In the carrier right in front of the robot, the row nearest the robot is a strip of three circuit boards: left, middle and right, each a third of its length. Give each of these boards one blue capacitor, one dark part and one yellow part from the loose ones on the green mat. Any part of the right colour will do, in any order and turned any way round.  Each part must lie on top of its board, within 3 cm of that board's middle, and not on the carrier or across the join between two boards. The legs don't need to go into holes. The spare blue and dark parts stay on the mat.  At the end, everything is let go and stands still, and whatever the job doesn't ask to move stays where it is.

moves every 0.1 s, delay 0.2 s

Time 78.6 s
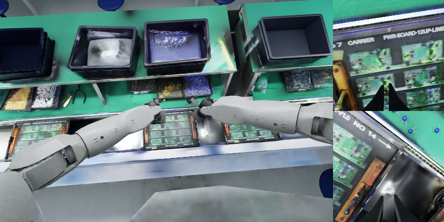C568 R543724334498599516576491564013e621609277 L484725325507599512599494491006e410622253 E494568

R473510542504488497500e457509515 L495510461497505498494
R481505532503492498500e469511505 L507510474498504498494
R488507519502495499500 L511509483499503498494
R497514503499497498500 L508508492
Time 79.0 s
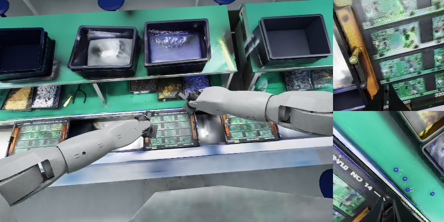C568 R532728351498598521562484577013e603611286 L476728307509599507598492483006e399619244 E494568

R499510503 L507507496
R496504505e493509495 L507505498
R495503503e495510493 L503504499
R495504499 L502502500
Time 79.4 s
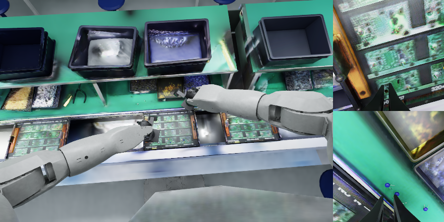C568 R532731355500598521559483579013e598613287 L479731303510599506598491481006e400620243 E494568

R499507493 L502501501
R500506493 L503500501
R500504496 L503500501e500499505
R499503497 L503500501e500499505
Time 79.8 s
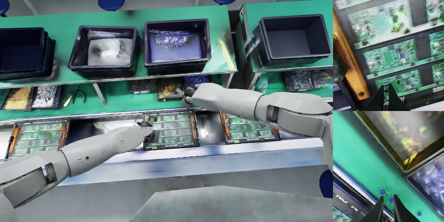C568 R530730357499598522559483579013e597614286 L479731303510599506598491481006e400620243 E494568

R499503498 L502499502
R499503498 L501498506
R499502499 L500499503
hold
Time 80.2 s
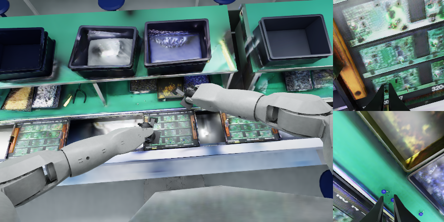C568 R530731356499598522559483579013e597615286 L479732302510599506598491481006e400620244 E494568

hold
hold
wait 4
R498504500500500501514 L500504498
R497506501500500501514 L501506497500499501494
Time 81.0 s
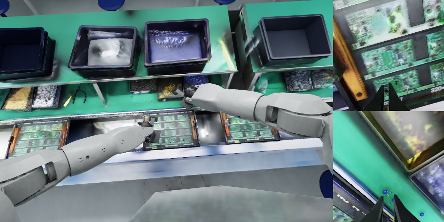C568 R530731356499598522559483579013e596615286 L479731303511599506598491481006e400620244 E494568

R498506500500500500508 L501506497
R497506500 L501506497
R497506501 L501507495
R498506502 L499508495
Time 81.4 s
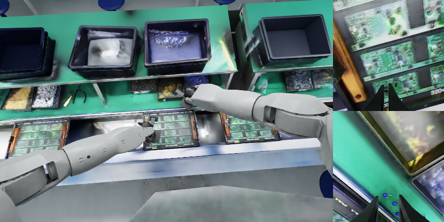C568 R530733357499598521559483579026e595615286 L480732303510599507598491481006e401620244 E494568

R498506502e494508495 L500507494
R498504501e496507494 L501505496
R499504497 L501504498
R500503497 L500503498
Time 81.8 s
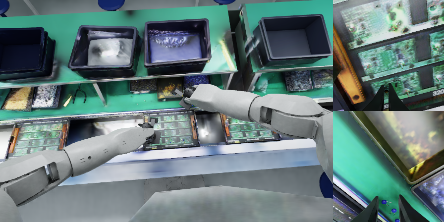C568 R529734358499597522559483579026e593616285 L480734302510599507598491482006e401621244 E494568

L500503498
L500503498
L500503498
L500502498
L500502499
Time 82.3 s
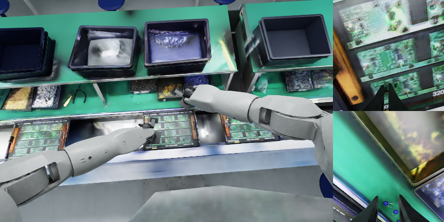C568 R529735358499598522559483579026e592617285 L480734302510599507598491482006e401621244 E494568

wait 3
R501500499
R500498499
R502498499
hold
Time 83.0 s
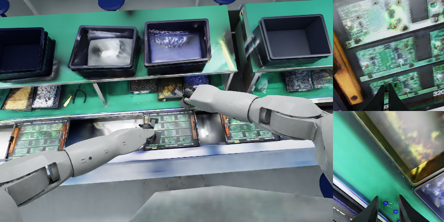C568 R529735357499598522559483579026e592617285 L480734301510599506598491482006e401621244 E494568

R504500501
R505501502
R505502503
R503502503
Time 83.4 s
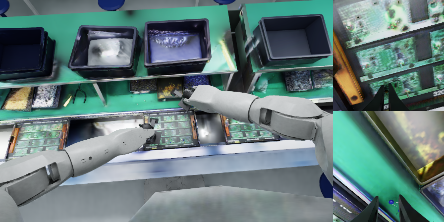C568 R528734356498598521559484579026e593617284 L480734301510599506598491482006e401621244 E494568

R502502502
R502502502
R501502503
R501502503
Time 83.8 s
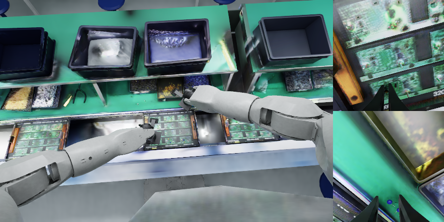C568 R529735356499598521559484579026e593617284 L480734301510599506598491482006e401621244 E494568

R501502503
R500500500
R500500500500500500500
hold
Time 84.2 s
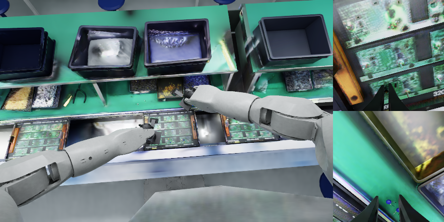C568 R529735356499598520559484579026e593617284 L480734301510599506598491482006e401621244 E494568

hold
hold
R500501501500500500474 L500501500500500500514
R500502502500500500474 L500501500500500500507
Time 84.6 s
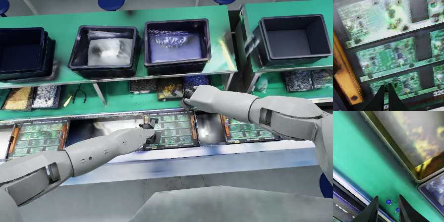C568 R529735356499598521559484579026e593617284 L480734301510599506598491482006e401621244 E494568

R501502502500500500487 L500501500500500500505
R501502502501500500487
R501502501501500500487
R500502501
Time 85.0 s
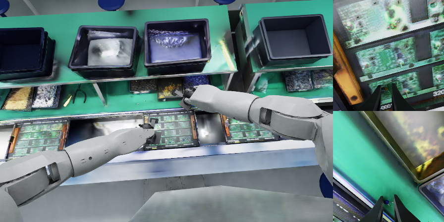C568 R529735356498598519559485579014e593617284 L480734301510599506598491482013e401621244 E494568

R500502501
R501502501
R501502501
R500502501
R500499500 L500498500
R501495499 L500494500
R501491493500501500490 L498490500
R502489485499502500490 L499488500
R498486473498506501490 L492482503502500500500
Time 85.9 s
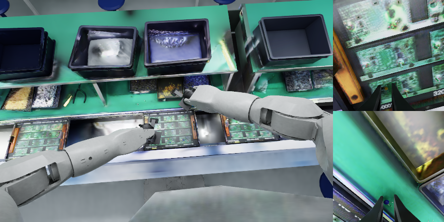C568 R528734355498598521559484579014e594617284 L480734301510599507598492481013e401621243 E494568

R493486460496509503490 L487477505503501501500
R479490446494510504490 L478474509504501501500
R469493439494511504490 L472474513505501501500
R460498437493511504490e496521475 L466478515505501502500
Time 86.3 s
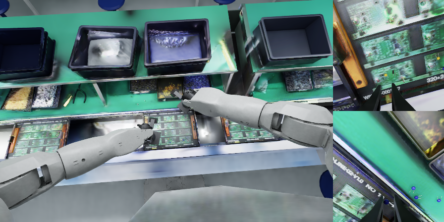C568 R525726346498598519568487573014e600620278 L478727300510599508598492480013e396618242 E494568

R451499437493511506490e488519480 L464482515505501502500
R446498446494511506490 L464486516504501501500
R445495457496512506490 L465488517504501501500
R445502454495511505490 L464491520505501502500
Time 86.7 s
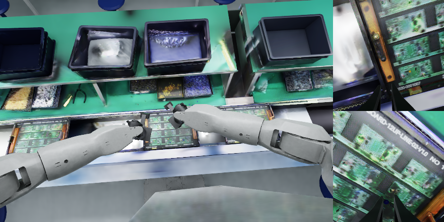C568 R511726323496599511580497560014e599628268 L467719305509599515597495478013e388611240 E494568

R446506453495511505490e469516486 L465493521505501502500
R455510457495509504490e474510493 L467496523504501501500
R464509469496506503490 L466497525504500502500
R479508488499506502490 L471498523504500502500
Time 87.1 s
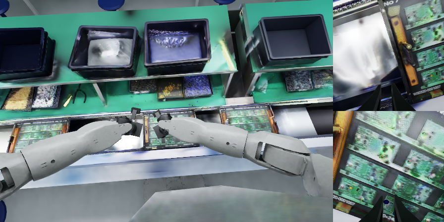C568 R491726306491599507589505546014e589635260 L456716312509598520597497475013e383606239 E494568

R486508492499505501490 L480498518
R493509493e494499505 L489498513
R495509494e496497509 L493498511
R498506497 L497498508
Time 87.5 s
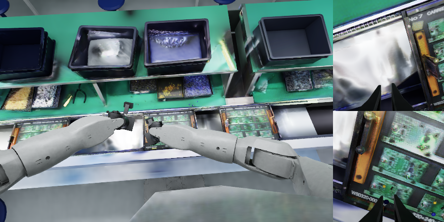C568 R482729300488599505592509539014e582638258 L447715320507597524597499475013e381603240 E494568

R497500506 L498498506
R497499506 L499498504
R498500503 L500499503
R498499502 L500499502
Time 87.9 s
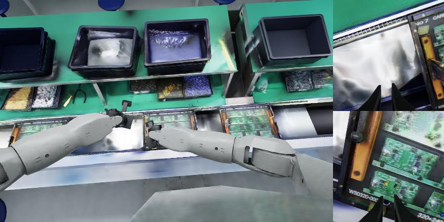C568 R482732297489599504592508539014e582637259 L445715322507597524597499475013e381602241 E494568

R498499502 L500499502
R498499502
R498499502
R498500502
hold
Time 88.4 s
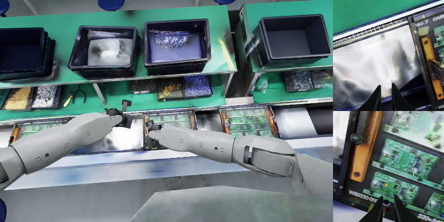C568 R482732297489599504592508539014e581637259 L445715323507597524597499475013e381602241 E494568

hold
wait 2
R501504499
R501506497
R500506496
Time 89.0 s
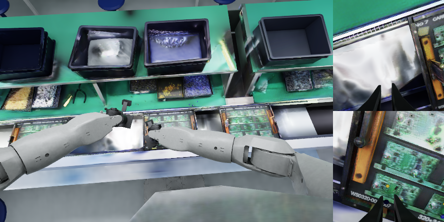C568 R481732298489599505592508539014e581637259 L445715323507597524597499475013e381602241 E494568

R499506496
R499507496e500498507
R500507495e500497508
R501505497
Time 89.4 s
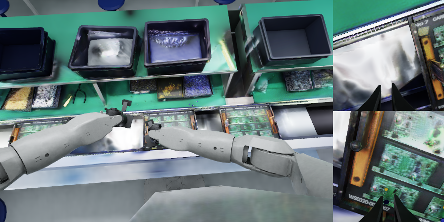C568 R481733298489599505592508538014e581637259 L445715323507597524597499475013e381602241 E494568

R500501503
hold
hold
hold
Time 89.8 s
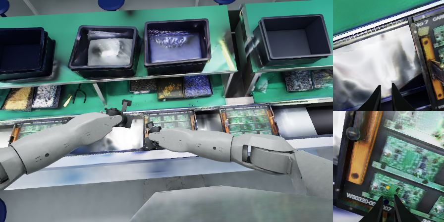C568 R481735296489599505592508539014e581636261 L445715323507597524597499475013e381602241 E494568

R500501500500500500514
R500501499500500500507
R500502499500499500505
hold
R500497501
